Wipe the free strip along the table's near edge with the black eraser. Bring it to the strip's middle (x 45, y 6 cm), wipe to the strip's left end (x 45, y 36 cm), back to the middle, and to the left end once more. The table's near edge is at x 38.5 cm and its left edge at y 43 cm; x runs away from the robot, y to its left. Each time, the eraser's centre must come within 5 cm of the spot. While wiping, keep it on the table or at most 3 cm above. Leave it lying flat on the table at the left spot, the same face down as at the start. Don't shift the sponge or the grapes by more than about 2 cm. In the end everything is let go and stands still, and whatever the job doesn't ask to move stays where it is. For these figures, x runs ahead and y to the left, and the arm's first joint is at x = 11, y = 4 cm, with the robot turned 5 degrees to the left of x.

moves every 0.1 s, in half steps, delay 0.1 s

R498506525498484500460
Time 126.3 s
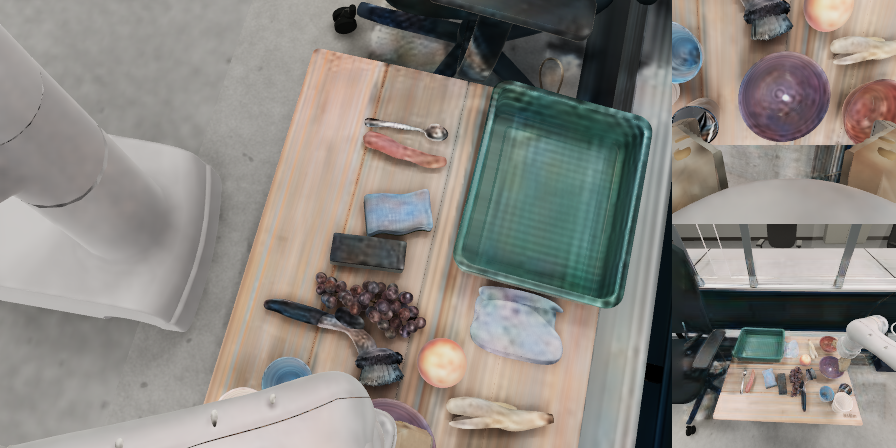C573 R511728247518598502403518515162e409633253

R495514550497470503460
R495522585495452505460
R495530610493436506460
R495532627493428506460
R494532631493426506464
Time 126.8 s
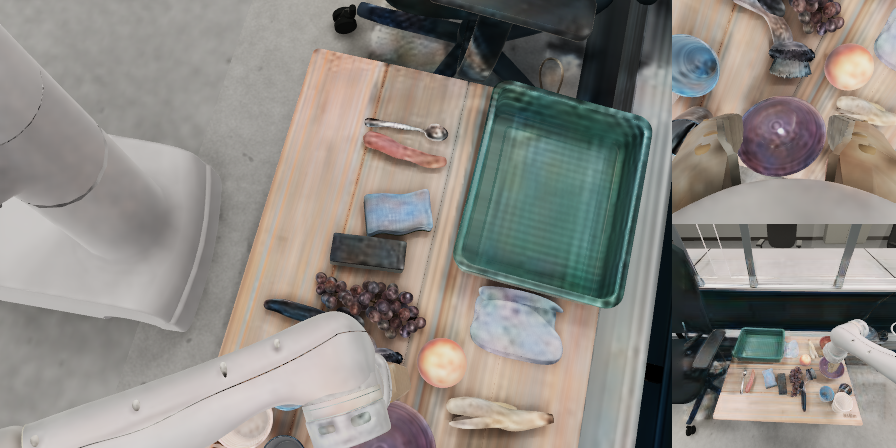C573 R509734268513599505406513468083e414633255

R494534633493426506480
R492536633493426506493
R491540629493426506500
R491544629493426506500
R492546617493432506500
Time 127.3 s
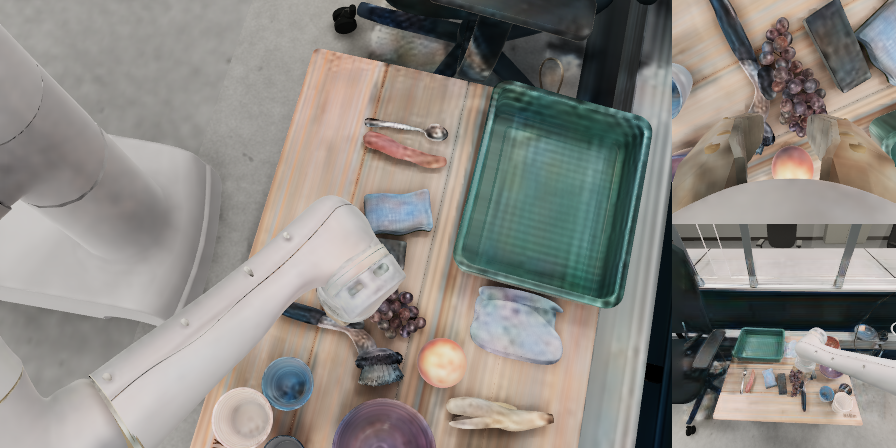C573 R507744300505600503446506416063e429636258

R492548605493438506500
R493552582495446505500
R495554567495454505500
R497550540497474503500
R497548523499490502500
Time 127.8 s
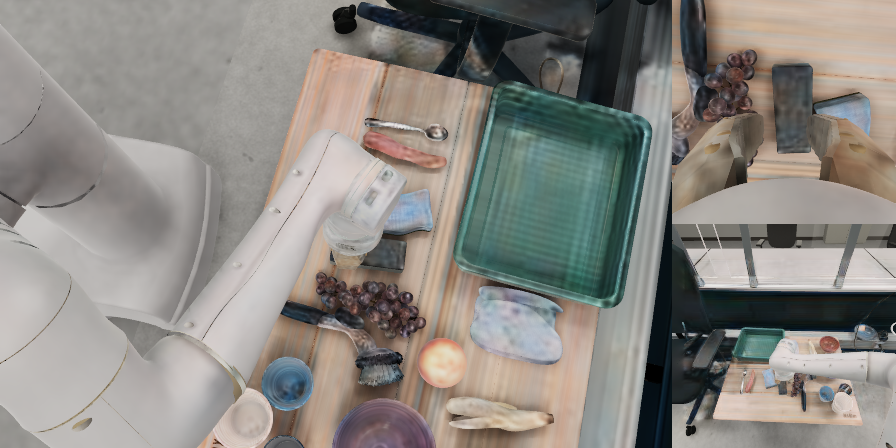C573 R506756320501600500487500401063e446641262

R497528507
R497510503
hold
hold
R498528500
R498554499
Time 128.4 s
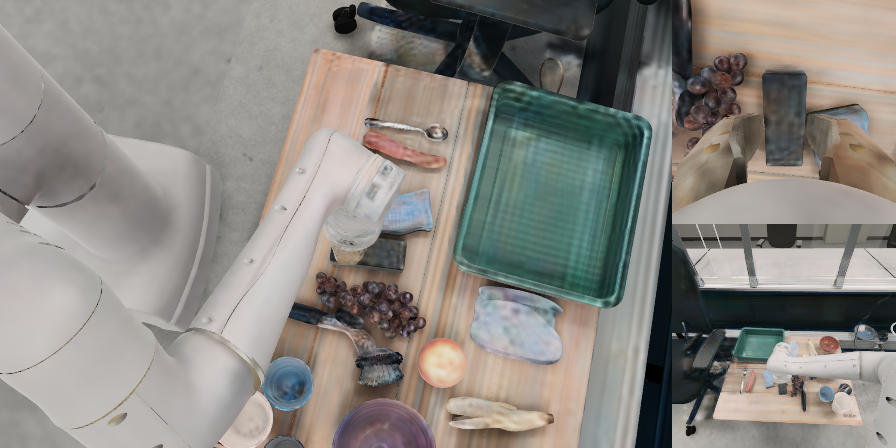C573 R507761320501600500487500401063e451645262

R496568501
R496566501
R496554501
R496544501
R499528502
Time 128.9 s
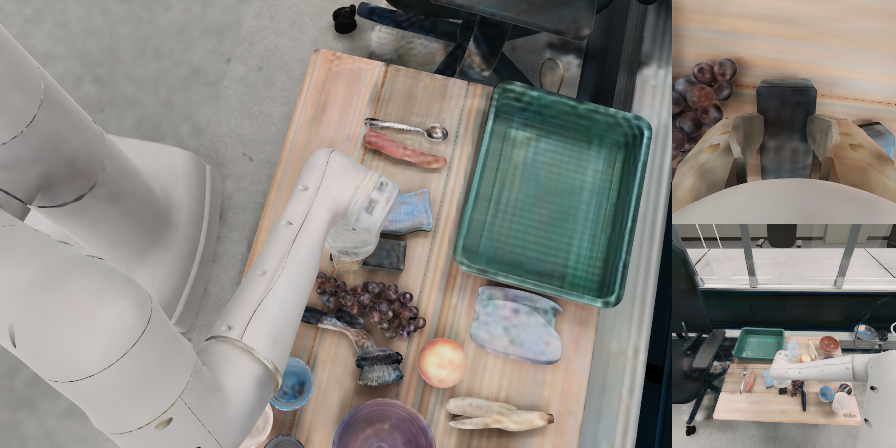C573 R506775320501600500487500401063e456652261

R497516503
R499506502500500500467
R499504502500500500467
R500502502500500500475
R500502500500500500476
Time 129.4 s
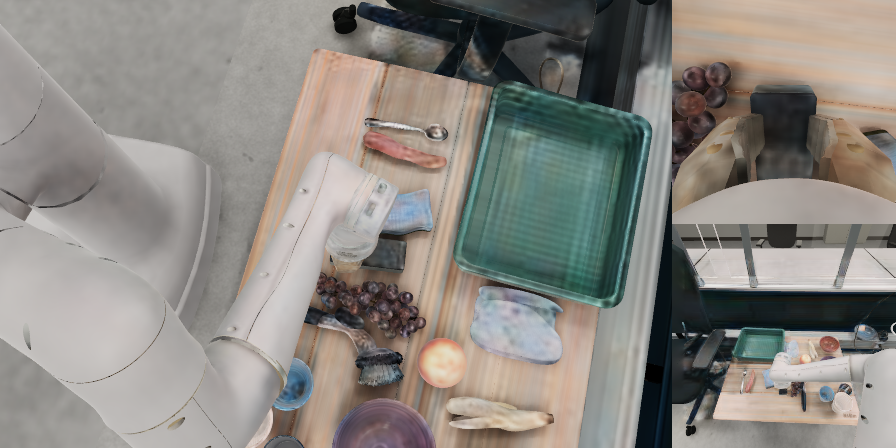C573 R506777321500600500487500401054e457653261

R500502500500500500476
hold
R500476500
R500450500
R484422504500502500490
R465408508500506498490
R428438517500510498490
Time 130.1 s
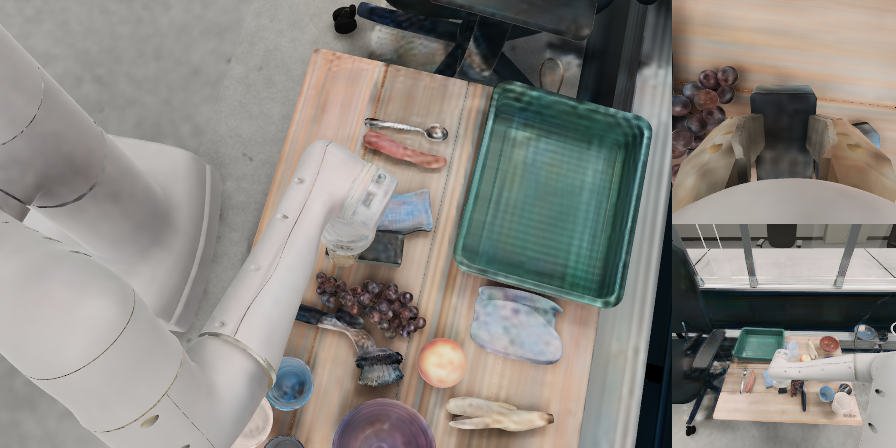C573 R502764322499600500485500401054e451647262

R399474524500512498490
R387498527500510500490
R391504528500510500490
R413524523500506500490
R432540516500504500490
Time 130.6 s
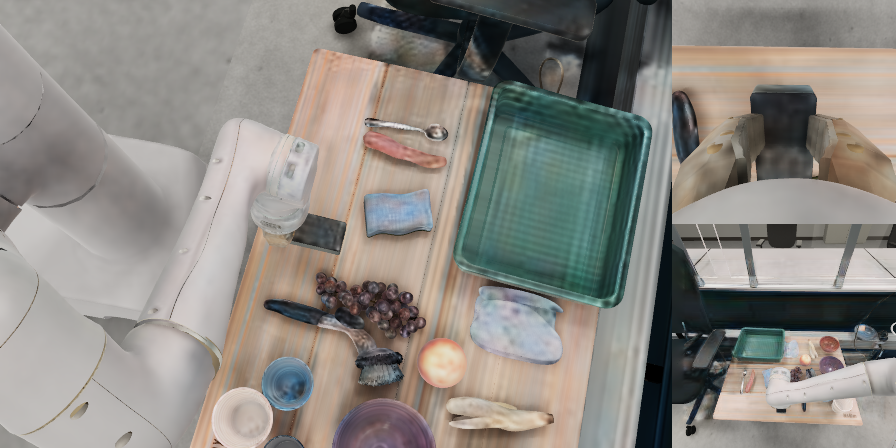C573 R477764329500600500475500403054e442641262

R459550510
R481552507
R491542504
R494532501
R498514500
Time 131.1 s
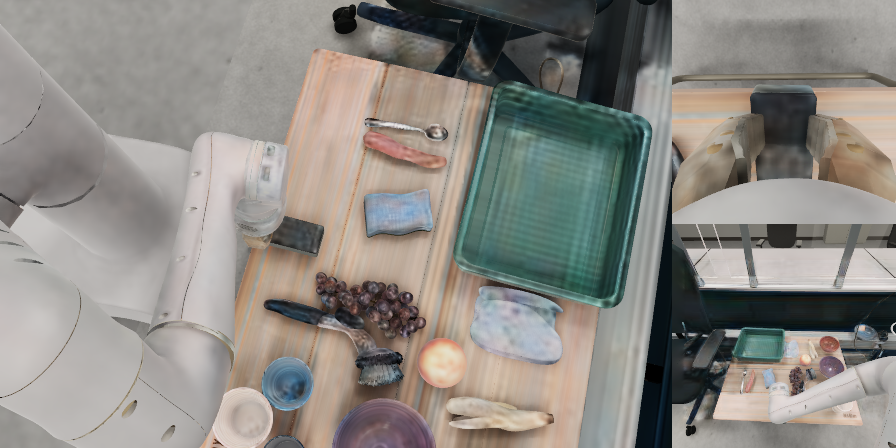C573 R471775330500600500474500403054e447646261

R498504500
hold
hold
R505500519
R511500538
R522498575
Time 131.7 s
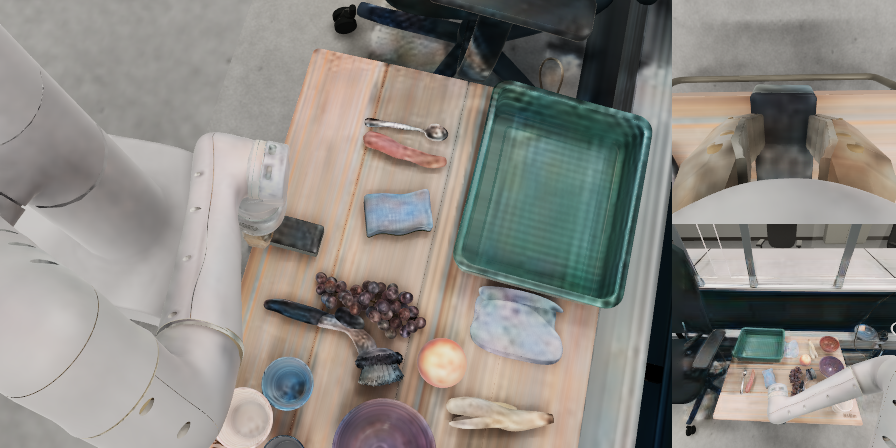C573 R472776333500600500473500404054e454649264

R527498598
R532500626
R534500636
R533500642
R535500640
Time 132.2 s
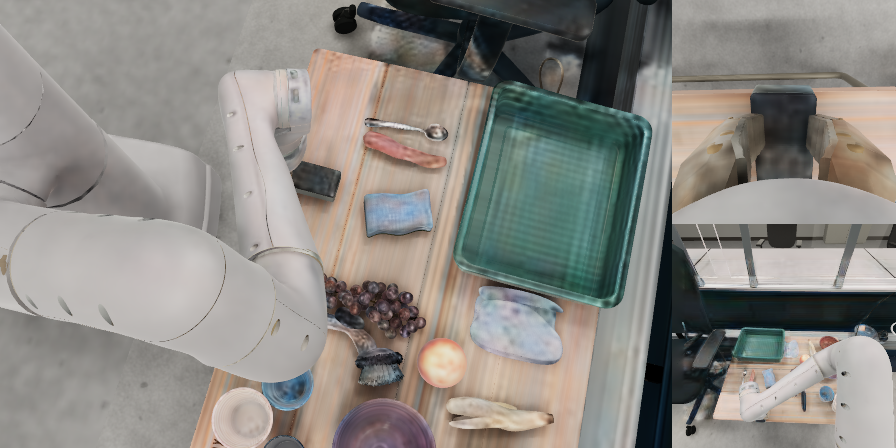C573 R480775363500600500473500404054e478658283

R534500638
R532500636
R529502625
R527502613
R522502583
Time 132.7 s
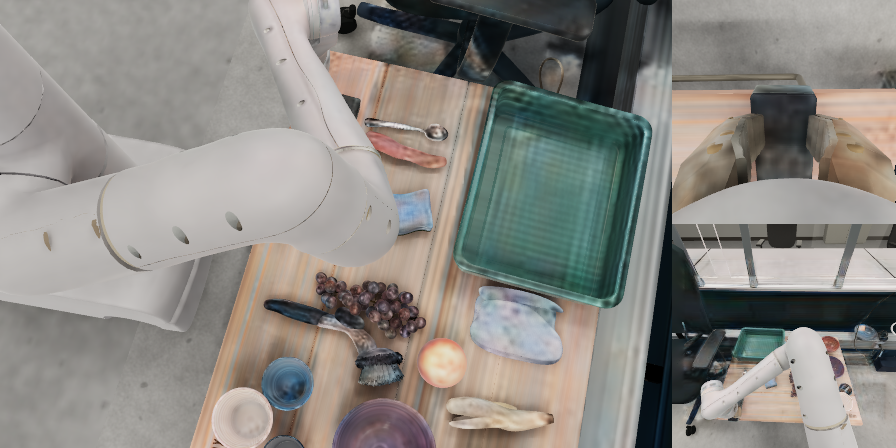C573 R489775395500600500474500404054e496665307

R514500558
R502500508
R491500471
R483500426
R475498403
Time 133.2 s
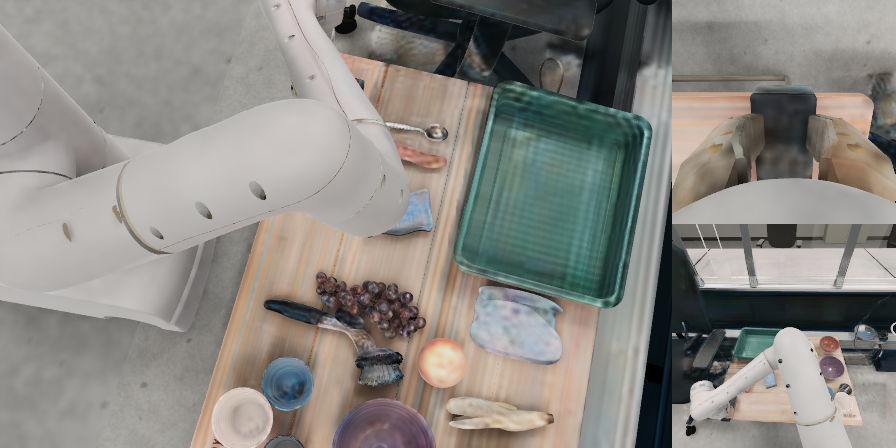C573 R488776395499600500475500403054e496665309

R472496379
R469496370
R470496361
R468496362
R466496362
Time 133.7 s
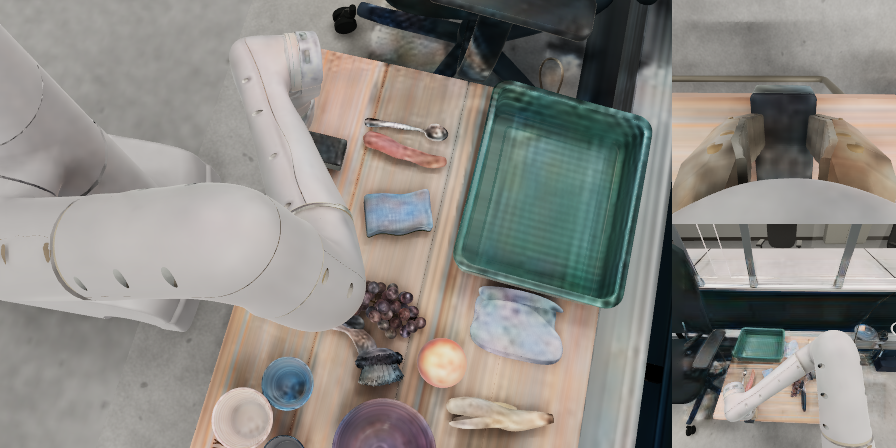C573 R479776363499600500475500403054e479658284

R466496362
R470496373
R473498383
R479498412
R485498436
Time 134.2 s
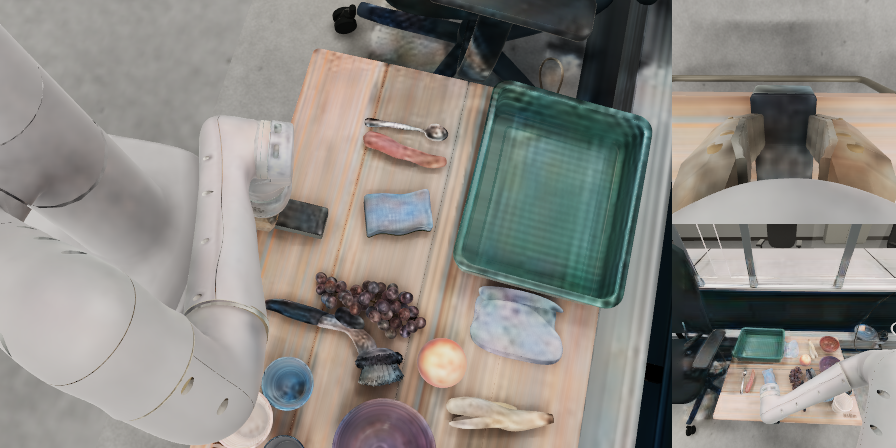C573 R472776334500600500475500403054e457650265

R499498488
R508500525
R521498573
R527498598
R531498624
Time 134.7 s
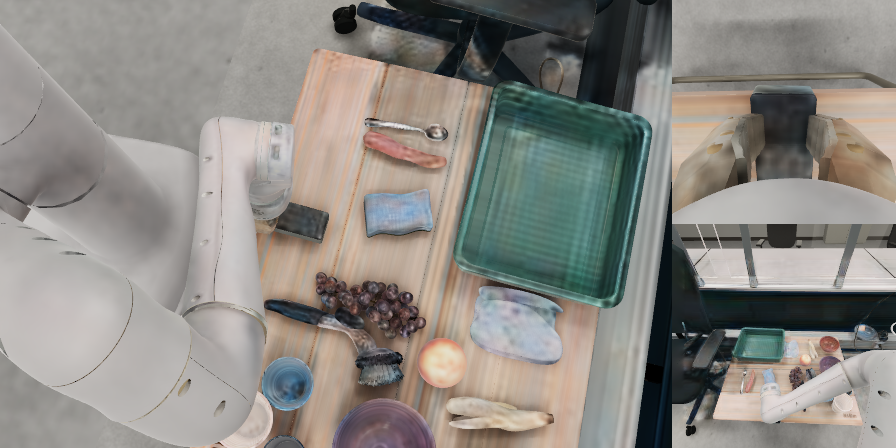C573 R475776342500600500472500404054e462652269

R534500636
R535500642
R533500640
R534502638
R534502638
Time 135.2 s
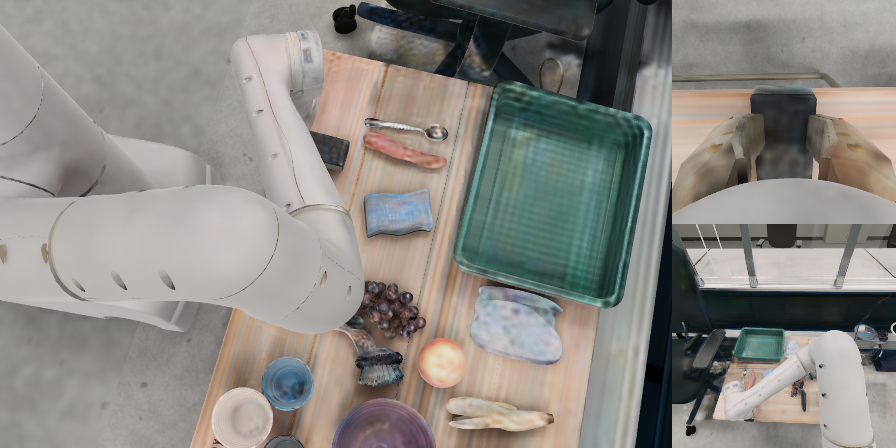C573 R484775377500600500473500404054e487661293

R529502625
R527500613
R520500584
R514502560
R508508527
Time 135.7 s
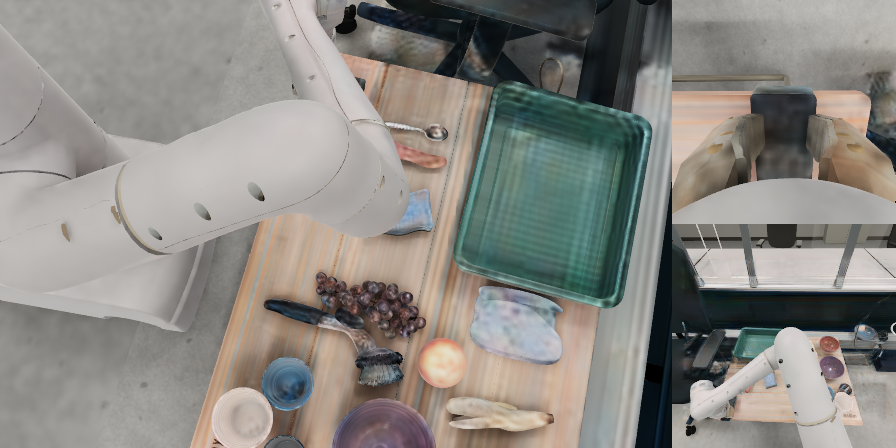C573 R491775401500600500474500403054e499667315

R502512508
R500510498
hold
hold
hold
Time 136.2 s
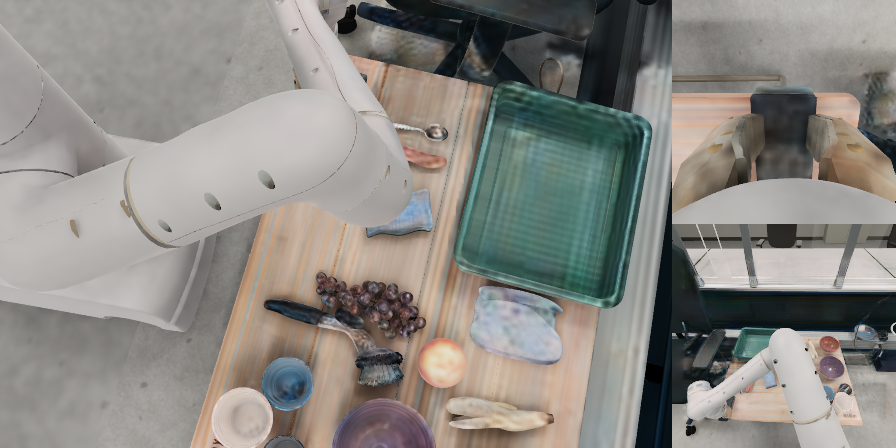C573 R491777402500600500474500403054e501668318

R500500500500500498527
R500500500500500498527
R500498500500500500520
hold
hold
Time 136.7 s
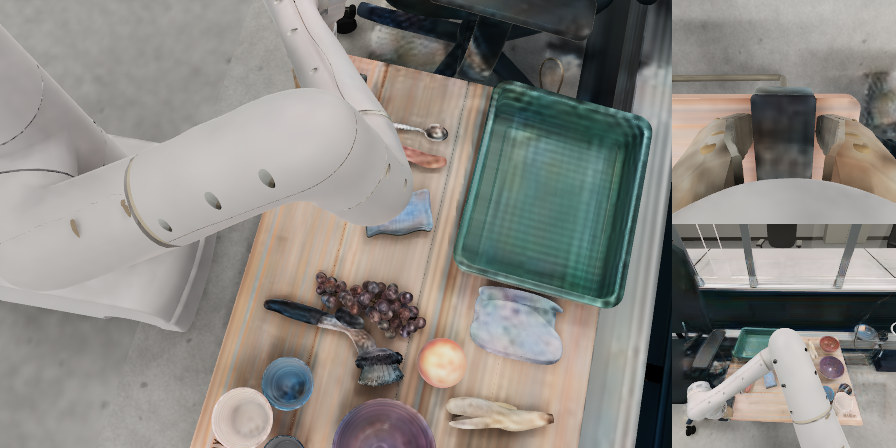C573 R491777402500600500474500403079e501668318

hold
hold
R502476500500500500530
R502452500500500500530
R510420500500500500517
R516400498
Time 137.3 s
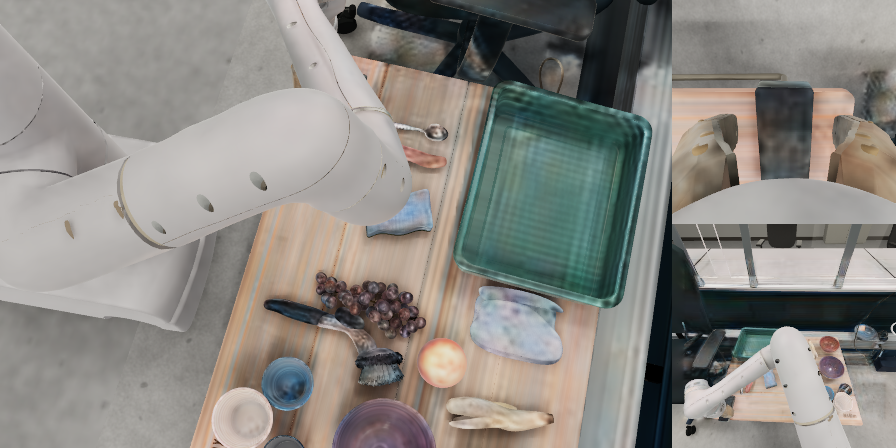C573 R491768402499600499474499403109e498663316

R547410491
R574430483e470444476
R578452475e476452483
R574460481
R558470484
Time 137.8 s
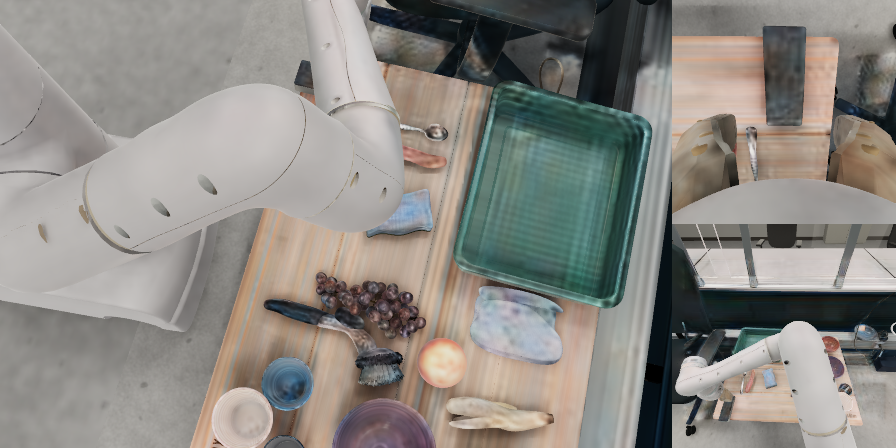C573 R506751398500600500475500403109e492651311

R548476487
R527488492e494482499
R507496496e495484503
hold
hold
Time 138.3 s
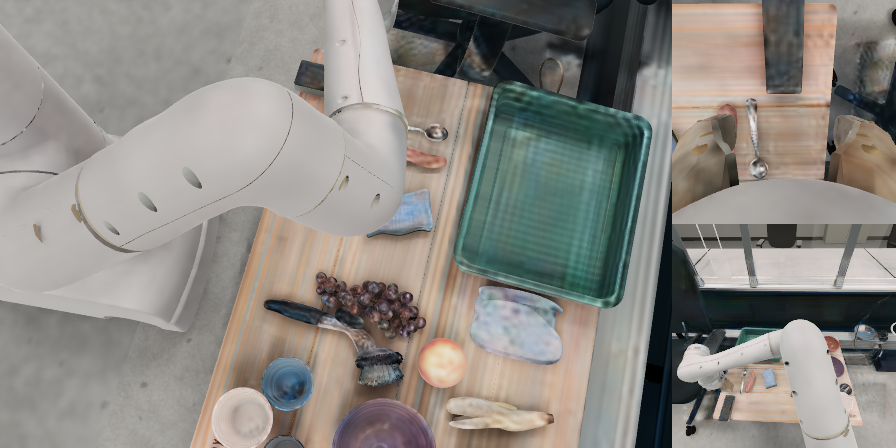C573 R512748396500600500474500404109e491649311

hold
hold
hold
hold
hold
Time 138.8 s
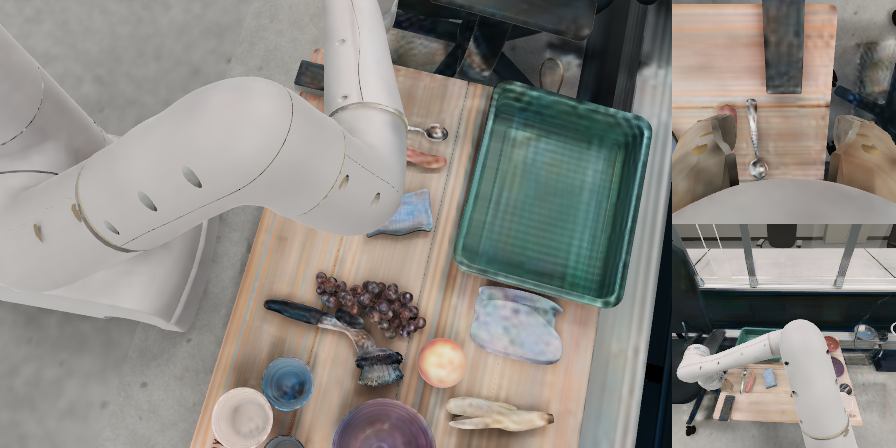C573 R512748396500600500474500403109e491649311

hold
hold
hold
hold
hold
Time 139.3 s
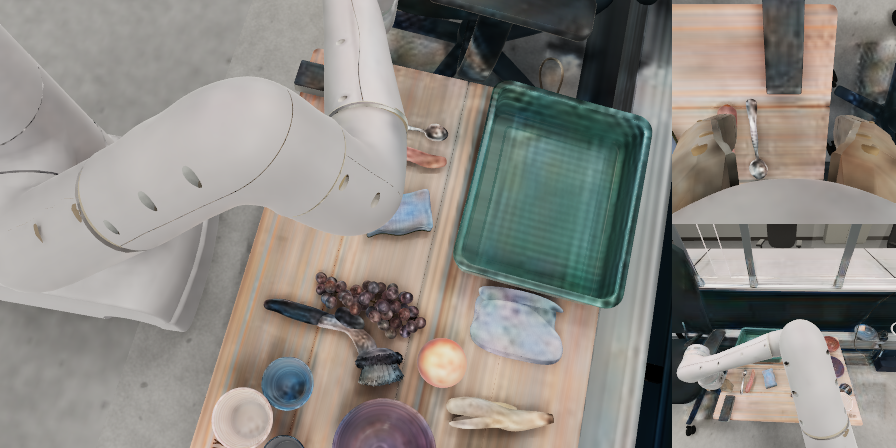C573 R512748396500600500474500403109e491649311

hold
hold
hold
hold
hold
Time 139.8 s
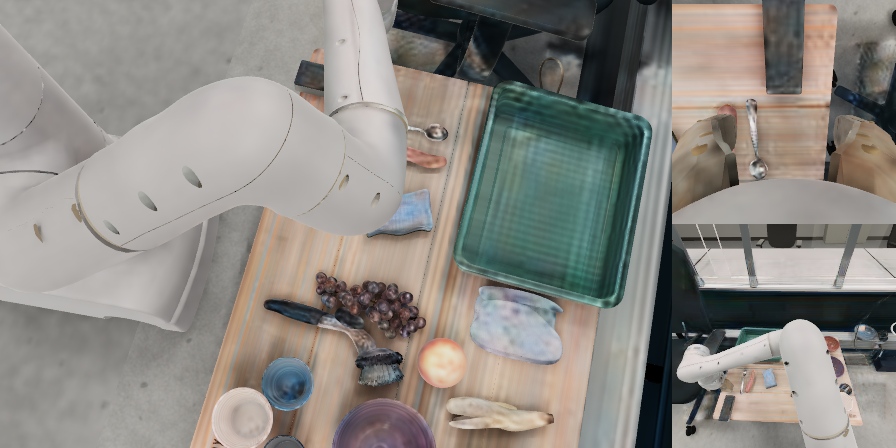C573 R512748396500600500474500403109e491649311

done
